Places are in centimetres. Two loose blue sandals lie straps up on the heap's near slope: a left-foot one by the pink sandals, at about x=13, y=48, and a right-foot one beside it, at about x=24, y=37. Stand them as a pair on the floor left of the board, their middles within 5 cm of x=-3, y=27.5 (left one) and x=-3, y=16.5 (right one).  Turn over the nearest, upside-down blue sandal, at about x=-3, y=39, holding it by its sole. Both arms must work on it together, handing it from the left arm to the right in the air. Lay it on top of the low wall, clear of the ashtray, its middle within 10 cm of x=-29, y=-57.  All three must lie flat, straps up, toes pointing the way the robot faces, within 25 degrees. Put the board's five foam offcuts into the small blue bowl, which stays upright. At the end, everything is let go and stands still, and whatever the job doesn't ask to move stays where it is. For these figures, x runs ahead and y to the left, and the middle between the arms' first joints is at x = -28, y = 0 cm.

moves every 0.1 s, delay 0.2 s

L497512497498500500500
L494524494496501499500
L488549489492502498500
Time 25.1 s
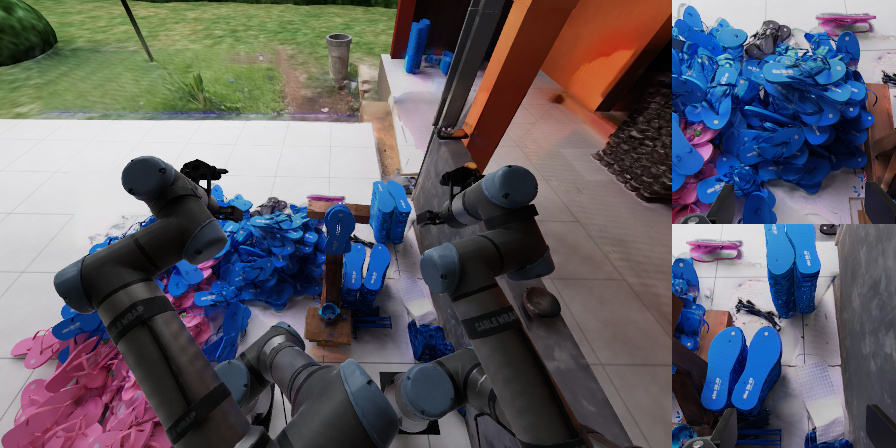C549 R574642372498588547600501502088 L422641373499588548600502499087

L483570484489503497500
L479588480486504496500
L476601477483504496500
L475608475482504496500
L474612474481504496500
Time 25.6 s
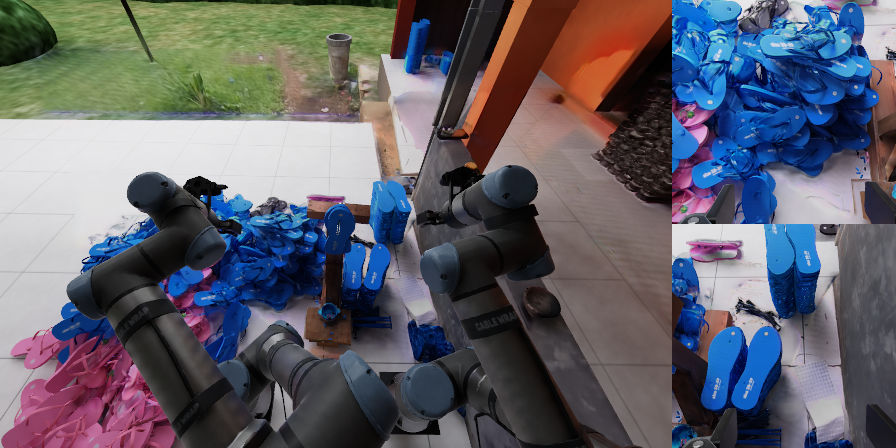C549 R574642372498588547600501502088 L418656369502592540600500497087

L474614473481504495500
L474615472481504495500
L474615472481505495500
L474615472481505495500
L474615472481505495500
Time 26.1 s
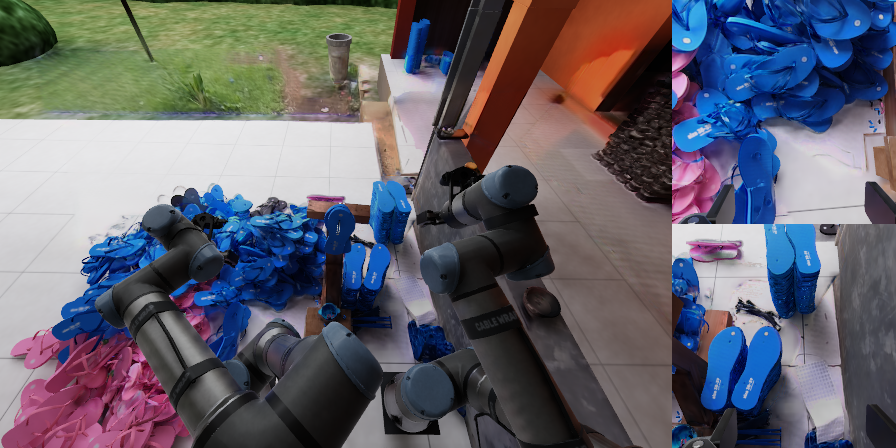C549 R574642372498588547600501502088 L409690362507598521600495493087

L474615472481505495500
L475615472481504495500
L475615472481504495500
L475615471481504496500
L475615471481505496500
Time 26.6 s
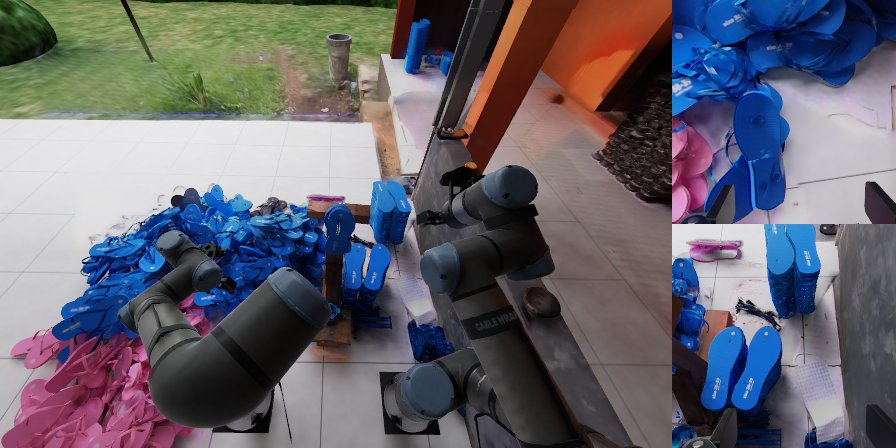C549 R574642372498588547600501502088 L401725355512599501599488490087

L476610472482505496500
L477605474483504496500
L481587478486503496500
L484569483489503497500
L489546489493502498500
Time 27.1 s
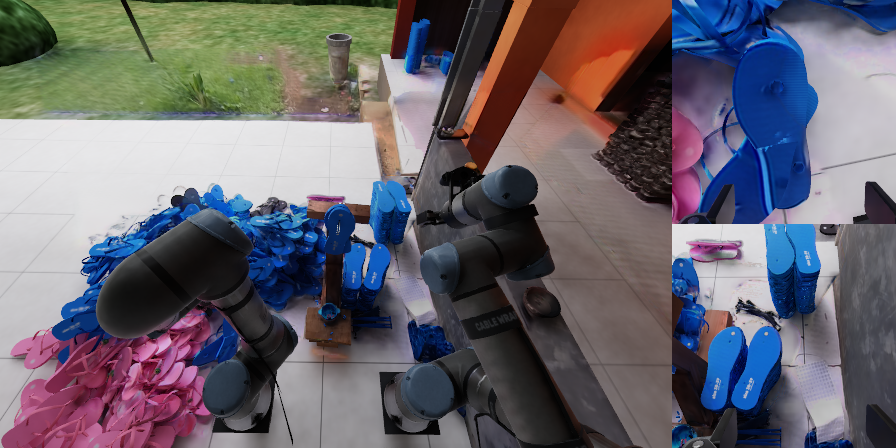C549 R574642372498588547600501502088 L393758347515597481598482489087

L493528494496501499500
L496515497
L498507499
L498503500
L498501500
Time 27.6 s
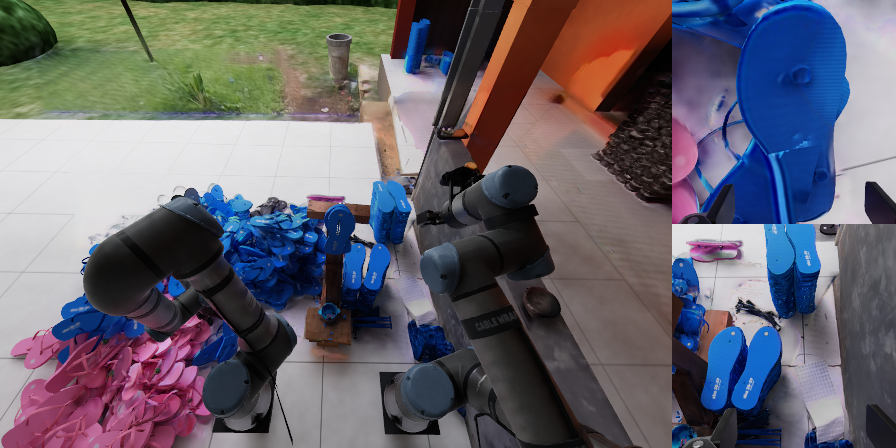C549 R574642372498588547600501502088 L390772343517595473597479488087

hold
hold
hold
hold
hold
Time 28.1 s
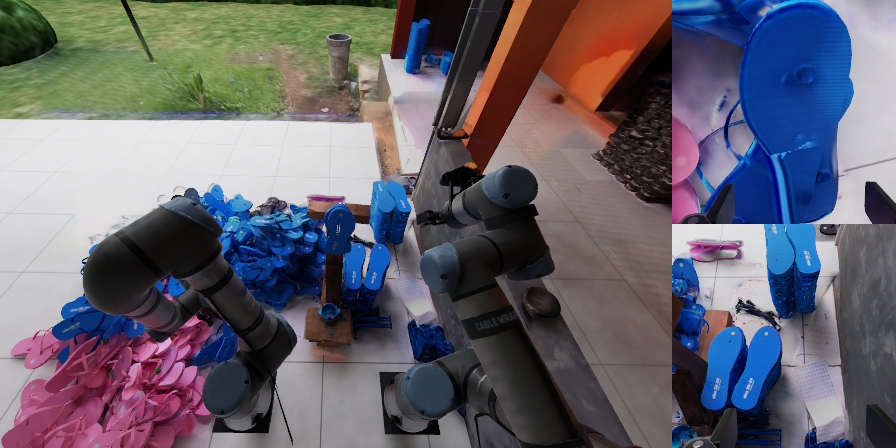C549 R574642372498588547600501502088 L389773343517595473597480489087

hold
L504509495497498499500
L506518489494496498500
L511531483490493496500
L514541478488491496500
L514543482489492496500
L513542487491494497500
L511536494494496498500
L509531499497498499500
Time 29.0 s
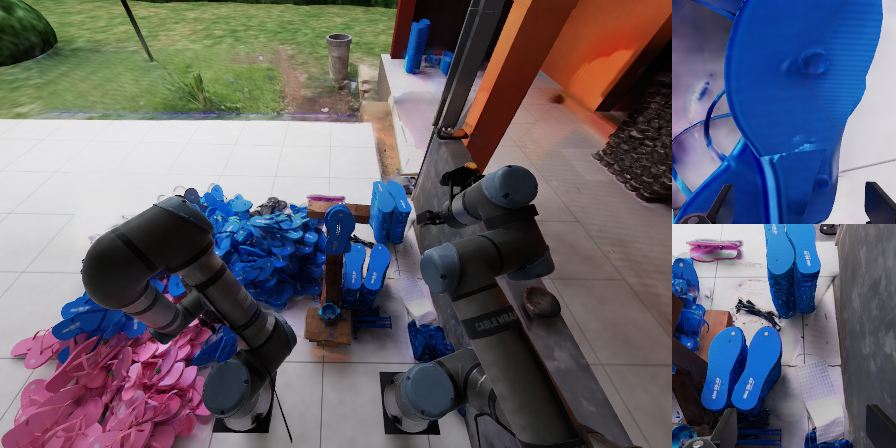C549 R574642372498588547600501502088 L392781339522591466597476497087

L506522501
L504514502
L503508501500500500460
L502505501500500500460
L502503500500500500460
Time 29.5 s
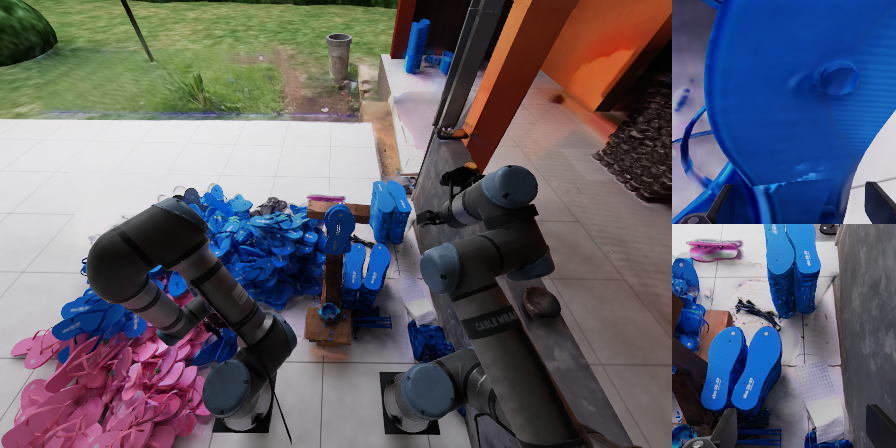C549 R574642372498588547600501502088 L394790338523590463597475500087

L501502500
L501501500500500500460
L501501500500500500460
L501501500500500500460
R494507496499497502500 L505495507
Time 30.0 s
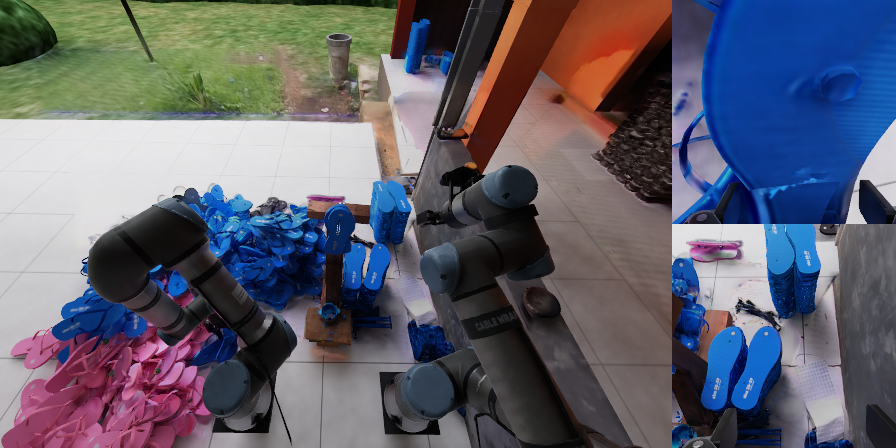C549 R574642372498588547600501502088 L394790338523590463597475500081

R487513493499494504500 L509490514500502500490
R474526485497489507500 L513483521
R463537478496484510500 L516478527501503500490
R452549471495479513500 L516471532501504501490
R443557466494476516500 L518465536501504501490
R437562463494473517500 L516456536501504501490
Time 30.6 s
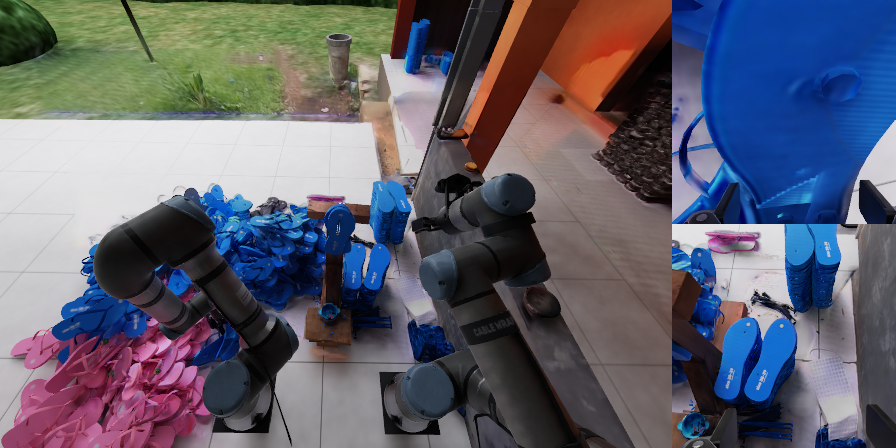C549 R567649369488589544599507512088 L398787343522590463597475498081

R434564462494472518500 L513449534501504501490
R432564462494472519500 L509437528502504500490
R430564462493472519500 L505427523502504499490
R428562463493472518500 L514423516506506490490
R426561464493472518500 L525421510510507481490
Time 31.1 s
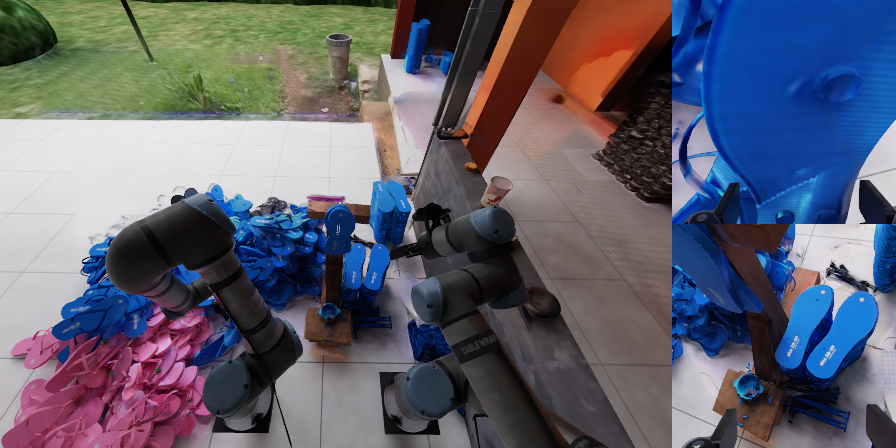C549 R547668359461586532589527537088 L402772353520591463597476493081

R424560466493472518500 L544424503516511467490
R423559468493473518500 L559426497521513457490
R421557469493473517500 L571428494525515449490
R420555471494474517500 L577428492528515444490
R418553472494474517500 L580428491529515442490
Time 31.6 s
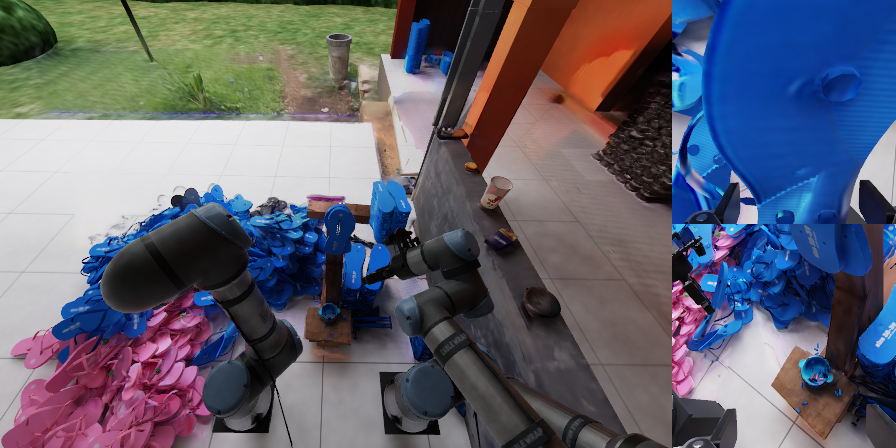C549 R526684350440579514570543556088 L411752354539587470587454482081

R417552472494474517500 L581427491529515441490
R417552473494474517500 L581427491530515440490
R417551473493474516500 L581427491529515440490
R423548474494476515500 L576430491528514442490
R429545476494478514500 L572433491526514445490
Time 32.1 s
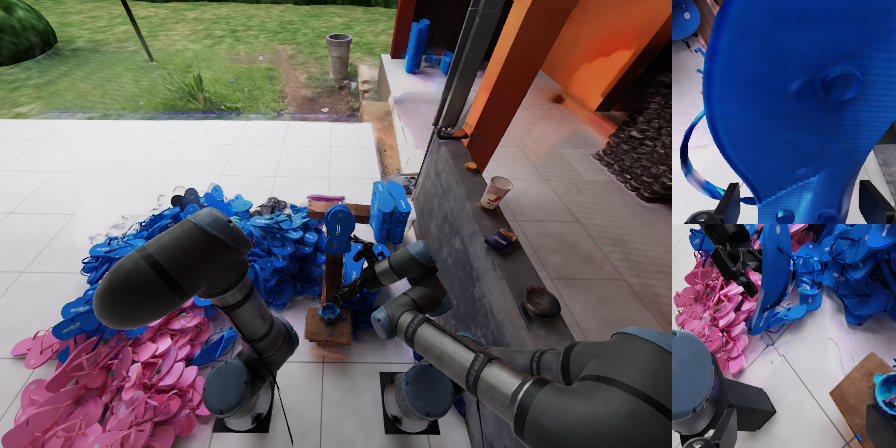C549 R501700344426567491544557569088 L436731350581555479541422453081

R443536480496482511500 L558445492521511455490
R455528485497486509500 L546456494517509464490
R470518490498491506500 L530470496511505476490
R482511494499494504500 L518482498507503486490
R490506497499497502500 L509490499504501492490
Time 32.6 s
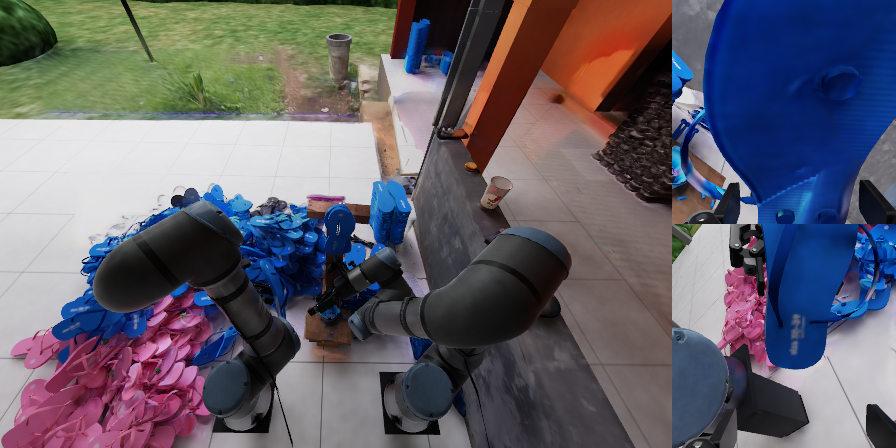C549 R481713338422556472520565573088 L456713347596512474491427432081

R495503499 L505495499502501496490
R498501500 L502497499
L501498500
hold
hold
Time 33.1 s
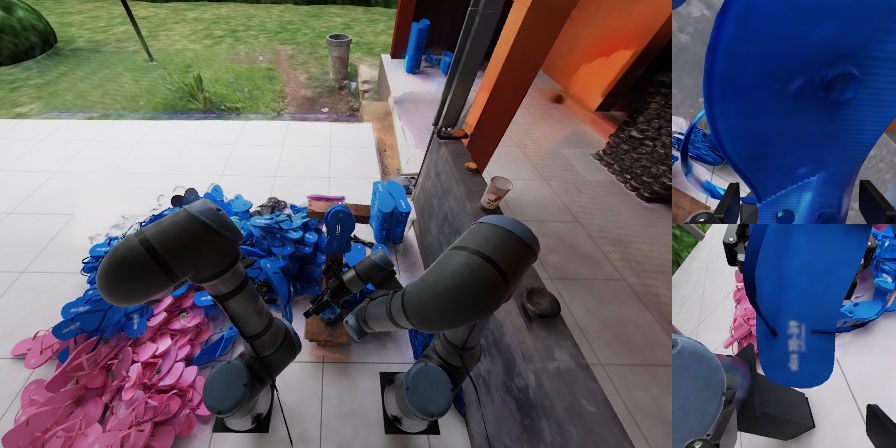C549 R478715337422554468516566573088 L459710347596504473483432429081

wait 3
R491503499
R481506498499501500500
R469510496
R460513495499502499500
R460514494
